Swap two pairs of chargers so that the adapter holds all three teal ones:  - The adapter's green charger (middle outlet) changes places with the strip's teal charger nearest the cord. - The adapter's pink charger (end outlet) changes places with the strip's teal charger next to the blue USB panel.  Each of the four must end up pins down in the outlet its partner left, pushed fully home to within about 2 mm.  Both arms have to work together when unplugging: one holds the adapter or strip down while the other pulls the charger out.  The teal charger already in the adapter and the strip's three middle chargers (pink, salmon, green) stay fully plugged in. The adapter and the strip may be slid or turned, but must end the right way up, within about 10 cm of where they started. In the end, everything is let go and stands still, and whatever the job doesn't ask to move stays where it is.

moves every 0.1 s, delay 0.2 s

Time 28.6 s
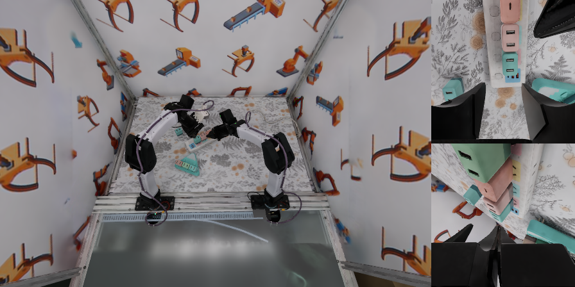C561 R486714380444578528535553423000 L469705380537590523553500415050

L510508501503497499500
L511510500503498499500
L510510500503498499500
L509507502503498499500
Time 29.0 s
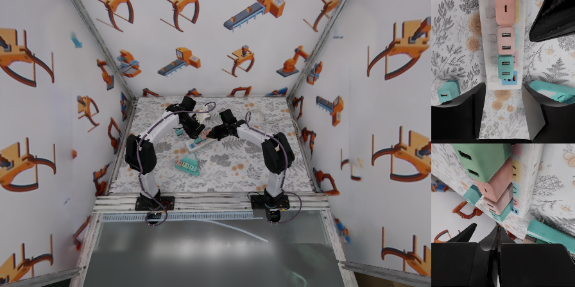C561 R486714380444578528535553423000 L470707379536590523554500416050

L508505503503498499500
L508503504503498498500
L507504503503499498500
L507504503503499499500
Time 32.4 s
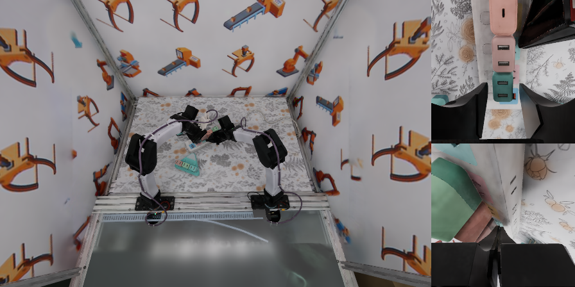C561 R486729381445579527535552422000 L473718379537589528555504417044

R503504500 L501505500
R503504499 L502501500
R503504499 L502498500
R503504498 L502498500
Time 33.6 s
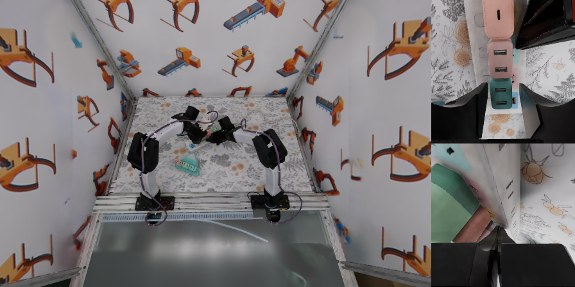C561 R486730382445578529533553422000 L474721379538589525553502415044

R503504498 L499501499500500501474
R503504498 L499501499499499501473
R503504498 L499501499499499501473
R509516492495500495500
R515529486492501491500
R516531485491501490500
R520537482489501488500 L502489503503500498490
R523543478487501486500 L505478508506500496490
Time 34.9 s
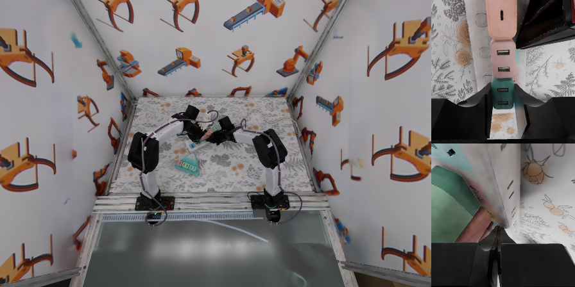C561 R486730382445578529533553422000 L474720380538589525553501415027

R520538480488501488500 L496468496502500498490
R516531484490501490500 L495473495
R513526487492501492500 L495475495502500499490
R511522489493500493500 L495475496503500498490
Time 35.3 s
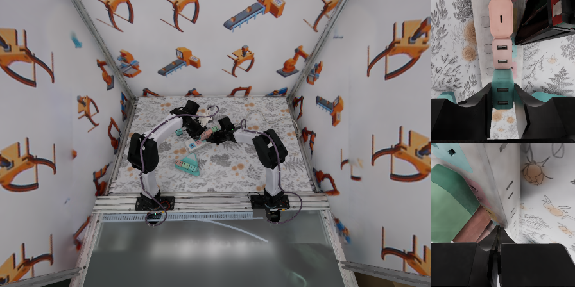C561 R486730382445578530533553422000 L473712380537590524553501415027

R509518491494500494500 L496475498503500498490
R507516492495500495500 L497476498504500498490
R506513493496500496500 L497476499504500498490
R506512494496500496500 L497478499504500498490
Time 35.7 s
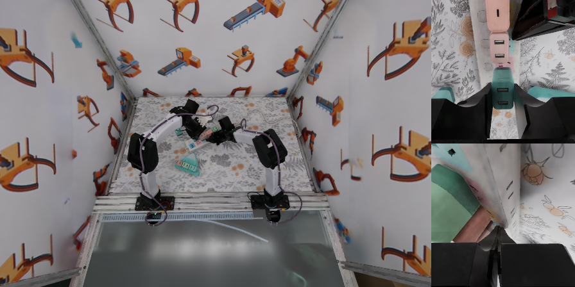C561 R486730382445578530533553422000 L473711379536591521553500415027

R505510495497500497500 L497478500505499497490
R503508496497500498500 L497477501505499497490
R502505497498500499500 L497477500505500497490
R502505498 L497477500505500497490
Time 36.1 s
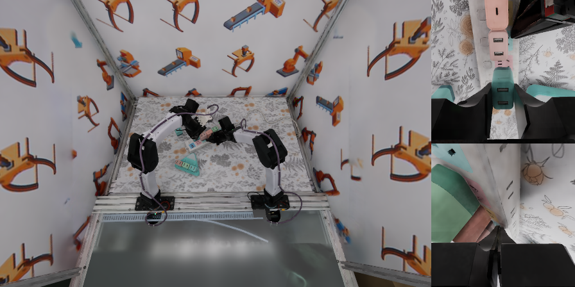C561 R486730382445578530533553422000 L472710378535591521553499415027

R502505497 L498477501506500497490
R502505497 L498477502506500497490
R502505497 L498477502506500497490
R502505497 L498477502506500497490
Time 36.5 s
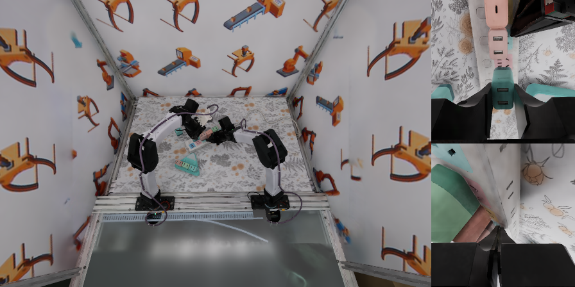C561 R486730382445578530533553422000 L472710378535591520553499415027

R502505498 L499480502505500497490
R502505497 L500487502504500498490
R502505498 L500496501
R502505498 L500503500
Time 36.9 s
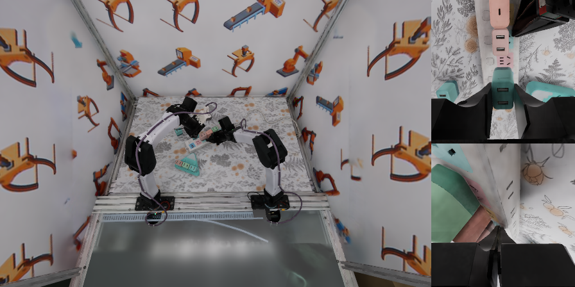C561 R486730382445578530533553422000 L472704378537589525553502415027

R502505497 L500504500
R502505497 L500504499
R502505497 L500504499
R502505497 L500504499
R502505498 L500504499
R502504498 L500504499
R502504498 L500504499
R501504497 L500504499
R501504497 L500503500
R501489497501500501500 L493496499
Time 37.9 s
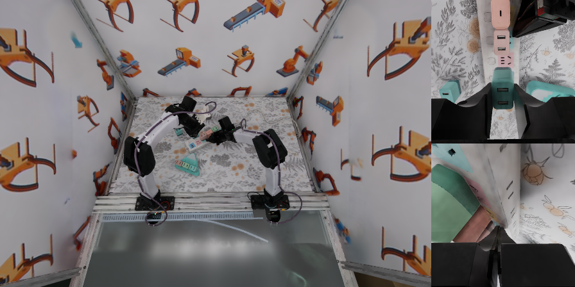C561 R486730382445578530533553422000 L472703378537589526553502415027

R502474498505500503500 L486488498502500499490
R502469498506500504500 L484486497
R502457496508500505500 L474487492
R500444497511499508500 L467489487
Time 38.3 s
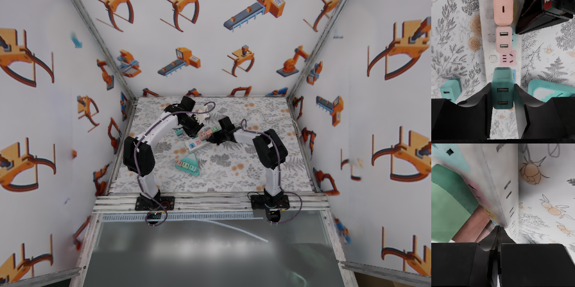C561 R487730382446578530533553422000 L469703379537589526553503416027

R497437499512498510500 L465494485500501500490
R487429501515496513500 L464498483499501501490
R481431501515495514500 L465502481
R480438495513494513500 L463505477497502500490
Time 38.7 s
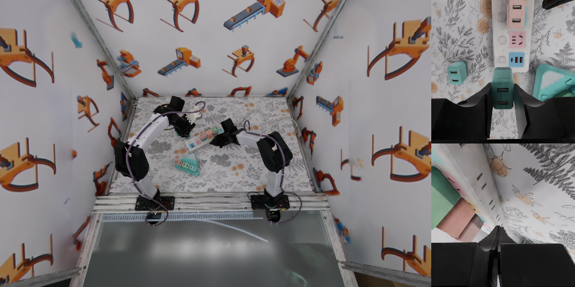C561 R491728377450581530533550420000 L458701377537589529555504417027

R480445495511494512500 L473503482
R471446489510492511500 L476505481
R463444485509490511500 L476509478498503499490
R459443483509489511500 L473511477
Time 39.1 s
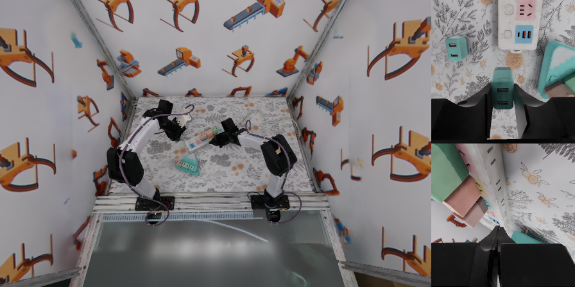C561 R490724375448580531534552422000 L447703373535589528557504418027

R454440481508489512500 L479513484
R462438494510492514500 L491507491
R460439492509492514500 L496512493502502498490
R457441488507492513500 L495514497503501498490
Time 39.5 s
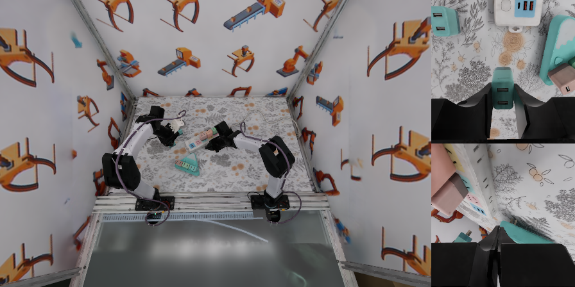C561 R485724366449583524542548423000 L438708367535590525557501418027

R460442491508493513500 L496511499503500498490
R457443486507491513500 L499513503504501498490
R460449485505492512500 L502514507505501498490
R460450483504492512500 L502517505504501498490
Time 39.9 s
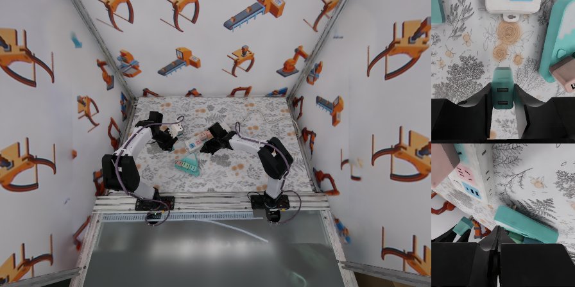C561 R477721358448583519549548427000 L436714363535591523556499417027

R462453486504493512500 L502513506504501498490
R466457489504494512500 L502511508504501498490
R470459493504495512500 L503510507503500498490
R470460494504495512500 L503510506
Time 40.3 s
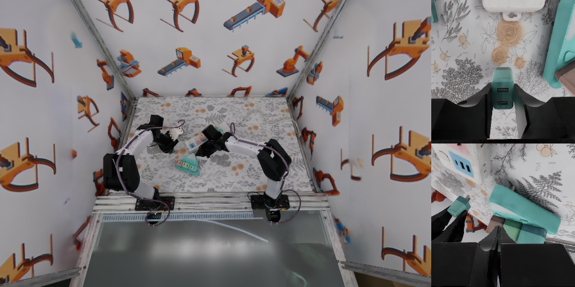C561 R471718351447584515554546430000 L436719362536590524555500417027

R470460496504495512500 L503509505
R471460497504496512500 L503509504
R473460500504497513500 L503507504
R475461502504498513500 L502509502
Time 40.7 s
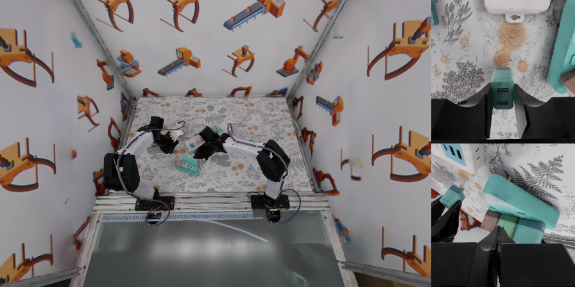C561 R469718347448585512557545431000 L436722363536590526555502417027

R476461505504498514500 L502510503
R476460505504498514500 L502512500498500499490
R476460505505497514500 L501512498497500500490
R476460505505497514500 L501510498497500500490
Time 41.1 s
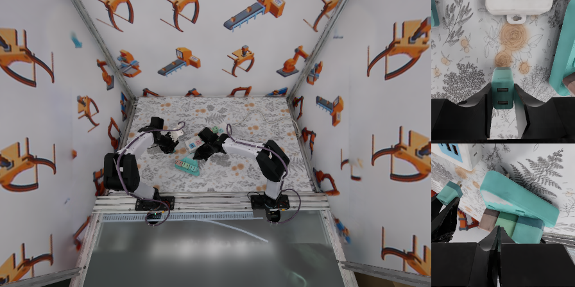C561 R469718346449585512558544431000 L436723363536589527555503417027

R478464504504497513500 L501509499
R483472502503498511500 L501508500
R489479500502498508500 L501507500
R493485500502499506500 L501507500
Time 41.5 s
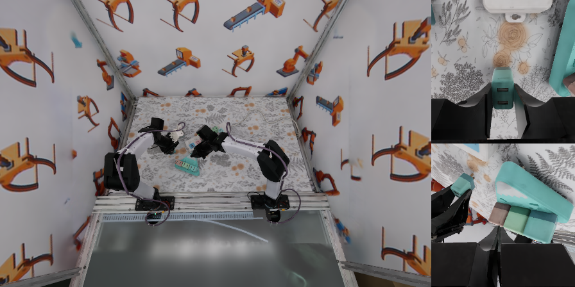C561 R465713348445582514555549432000 L436724363536589526555502417027

R496487500502499504500 L501507500
R498489501502499503500 L501506500
R499491500 L501503500
R500492500 L501503500
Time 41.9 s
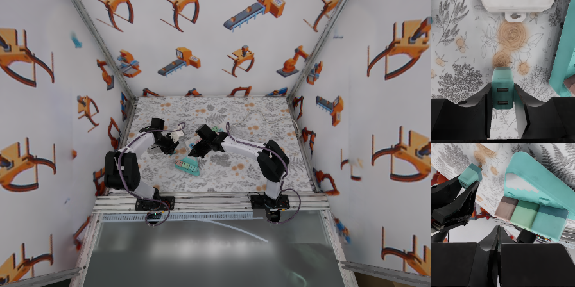C561 R463711348441580513554551433000 L436725363536590525555501417027

R500494501 L501503500
R500497501 L501503500
L501503500
R501503500 L501503500
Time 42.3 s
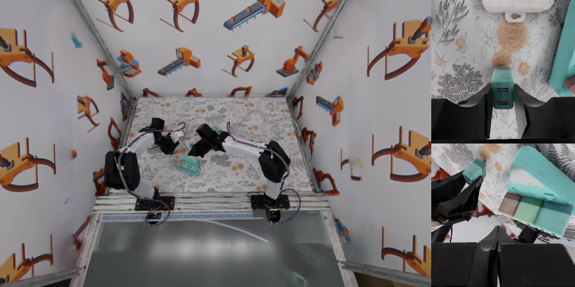C561 R462708348439578514553553434000 L436725363536590525555501417027

R502503500 L500503500
R502503500 L500502499
R502503500 L500502499
R501503500 L500502500
R501503500 L500503499
R501503500 L500502499
R501502500 L500502499
R501502500 L500501500
R501502500 L499501500
R501503500 L499501500499500500540
R501502500 L499501500499500500540
R501502500 L499500499499500500537
R501502500 L499495500501500499505
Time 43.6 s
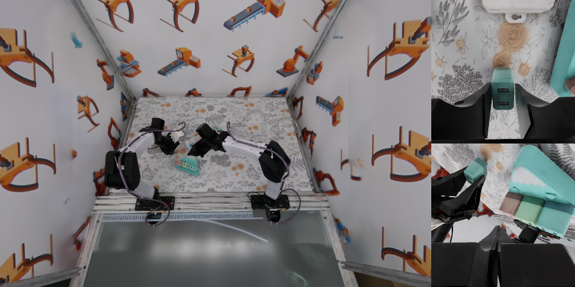C561 R462708348439578514553554434000 L436725363536590525555501417032

R501502500 L499493500
R501502500 L499493500
R501502500 L500493500
R501502500 L500493500
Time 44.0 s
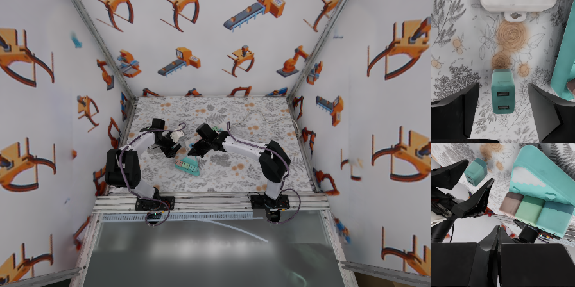C561 R462708348439578514553554434000 L436727363536590523555499417069

R501502500 L500489500
R501502500 L500484500
R501502500 L500475501
R501502500 L501467501
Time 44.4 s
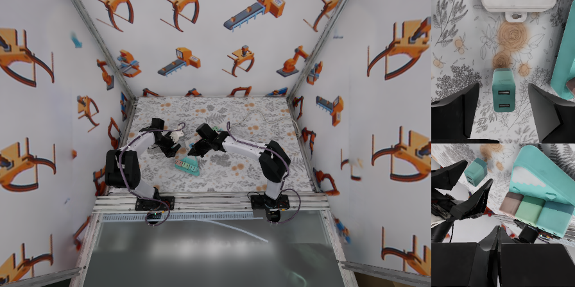C561 R462708348439578514553554434000 L436726363537590525555500417069

R501502500 L501459500500501501500
R501502500 L502455495499502501500
R501502500 L504460487498506501481
R501502500 L507466480497510502481
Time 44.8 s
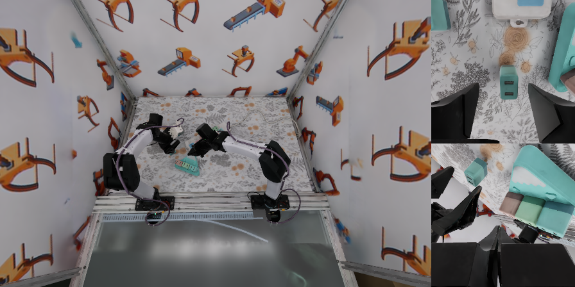C561 R462708348439578514553554434000 L436716365537589528555503417069

R501502500 L511478472498516502488
L514485469499521502500
R501502500 L517489468500525502500
R501502500 L517492468501527502500
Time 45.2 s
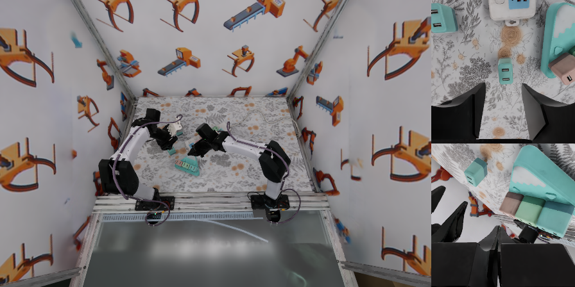C561 R462708348439578514553554434000 L437706363538589526548505413050

L517496466501527502500
L516498465501528502500
R501502499 L515499464500528502500
L514500464500528502500
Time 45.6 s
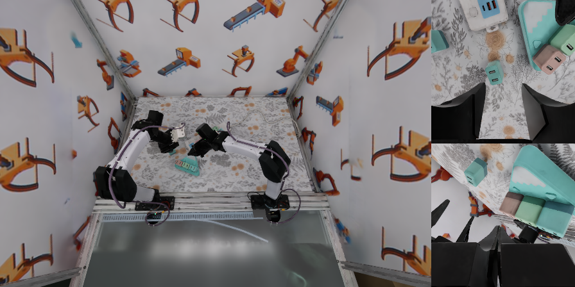C561 R462708348439578514553554434000 L441703356543588521526511404050

L513500464500528501500
L512501462501528501500
L511501464501526500500
L510502466500524500500
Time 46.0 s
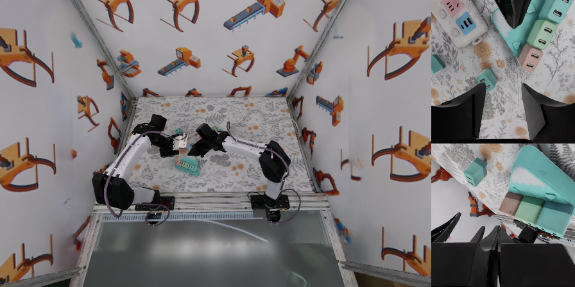C561 R462708348439578514553553434000 L445701349546588515503515401050

L508502471499520501500
L507506475498517501500
L506509477497514501500
L505510479497512501500
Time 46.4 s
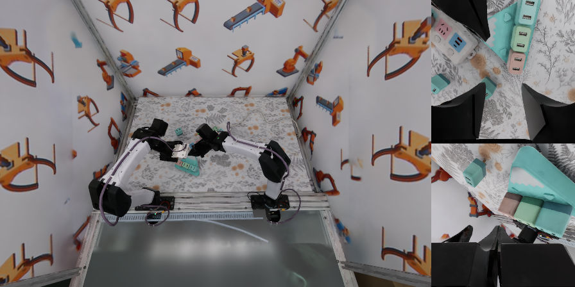C561 R462708348439578514553553434000 L448700342549587509479521405050

L504508482497510501500
L503508485497508501500
L503510486497506500500
L503512487496506500500
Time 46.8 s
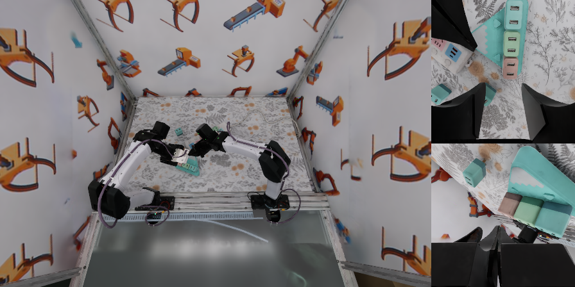C561 R462708348439578514553553434000 L449702339550587505470522407050

L503509489497505500500
L504505493498504500500
L504503494498503500500
L503503494
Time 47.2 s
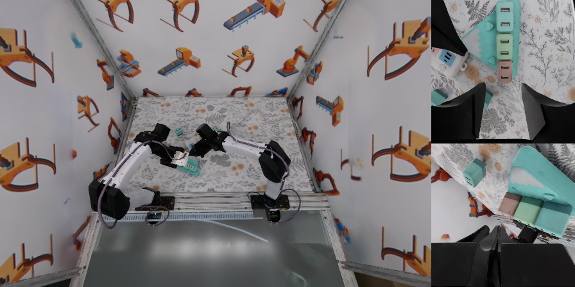C561 R462708348439578514553553434000 L449704337550587502467521408050

L503503494
L503503494
L503503495
L501502496
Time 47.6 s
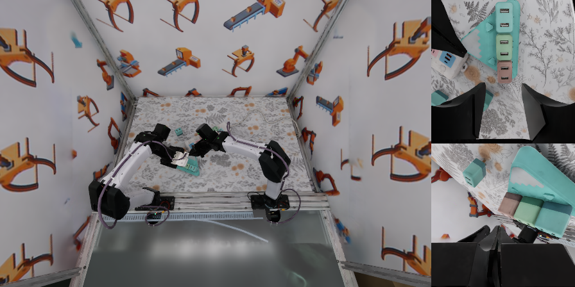C561 R462708348439578514553553434000 L449704337550587502466521408050

L500502498
L500502498
L500502498
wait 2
R499507501 L499508502499499501493
R498514501 L499516505499499501493
R496525502 L500526509
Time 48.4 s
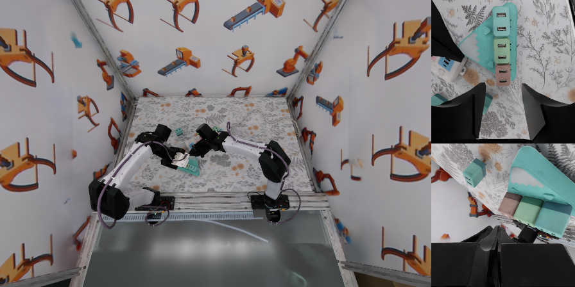C561 R462708348439578514554553434000 L450705336550587500464520409049

R492532505 L501530514
R491527506 L501521516504499499500
R490529506 L502516517505499499500
R491526506 L501517515504499499500
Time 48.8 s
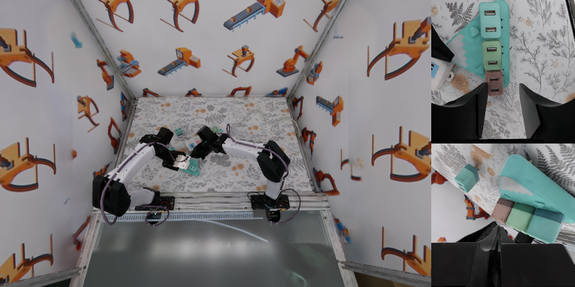C561 R463714347440579513554552434000 L450713335549587495464515408044

R491525506 L500520514503498500500
R492525505 L497523512502498502500
R493523504 L494525509501498504500
R493519504 L493520508501498504500
